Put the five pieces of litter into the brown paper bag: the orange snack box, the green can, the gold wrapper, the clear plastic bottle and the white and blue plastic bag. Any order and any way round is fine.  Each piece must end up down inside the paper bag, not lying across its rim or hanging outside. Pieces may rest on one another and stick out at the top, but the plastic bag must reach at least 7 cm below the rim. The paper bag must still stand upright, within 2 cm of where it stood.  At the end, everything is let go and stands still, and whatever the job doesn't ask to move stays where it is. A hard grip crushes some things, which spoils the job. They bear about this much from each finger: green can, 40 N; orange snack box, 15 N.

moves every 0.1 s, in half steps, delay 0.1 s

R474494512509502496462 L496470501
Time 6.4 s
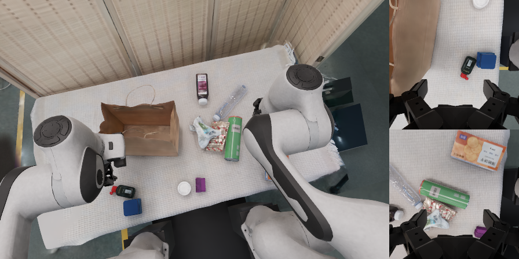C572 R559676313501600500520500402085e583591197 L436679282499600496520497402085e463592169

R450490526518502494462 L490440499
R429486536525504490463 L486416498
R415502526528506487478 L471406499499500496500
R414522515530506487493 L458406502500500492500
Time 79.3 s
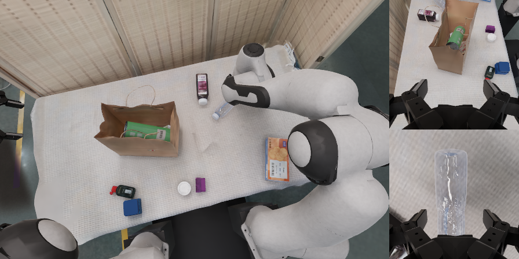C572 R553734373501600500573499432085e578601282 L383642307556582512522500402085e437587222

R492578508
R491552510
R491530510
R493514511500506500460
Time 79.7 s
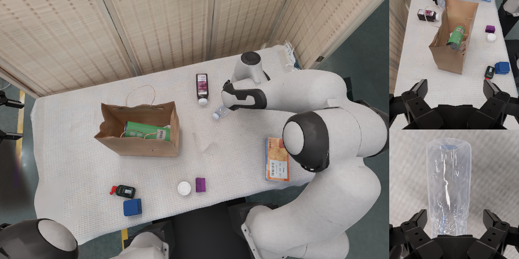C572 R553744373500600499573499432085e578606287 L383642307556582512522500402085e437587222

R494504509500506500460
R494502507500506500460
R495506505500504500460
R498508501500502500460
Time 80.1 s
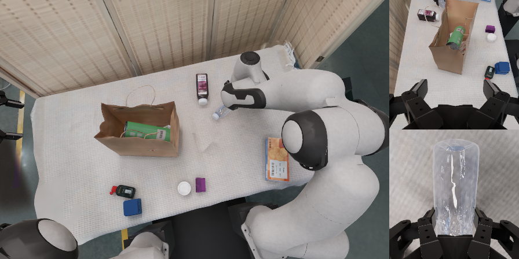C572 R552744374500600500572500431049e578607288 L383642307556582512522500402085e437587222

R499510498498500500460
R499510496498500500460
R499510496498500500460
R499510496498500500460
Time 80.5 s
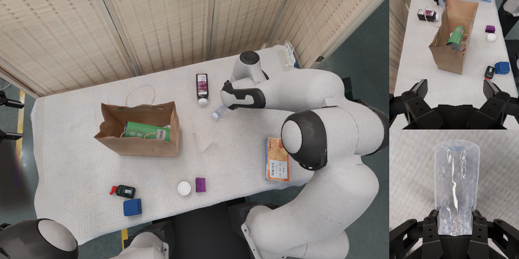C572 R552744374500600500572500430041e578607288 L383642307556582512522500402085e437587222

R499510496
R499508496
R499508496
R499508496
R493466496
R484426496
R467388494498504501490
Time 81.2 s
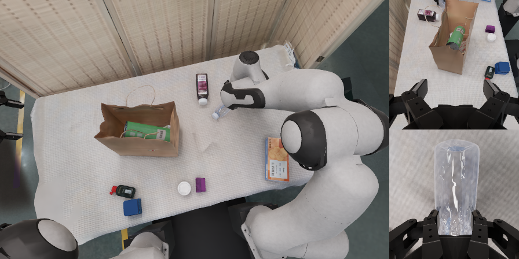C572 R552744375501600500572499430041e577606288 L383642307556582512522500402085e437587222

R451354492500510502490
R436332486501518502490
R449364481501516502490
R445370474501518504490
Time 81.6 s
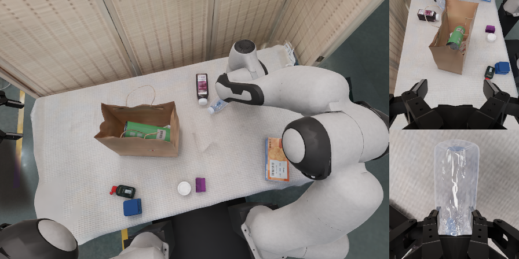C572 R546730376502600500569499427041e575602283 L383642307556582512522500402085e437587222

R439376472499520504490
R427372471497522505490
R416360472499524506490
R410354473499524506490
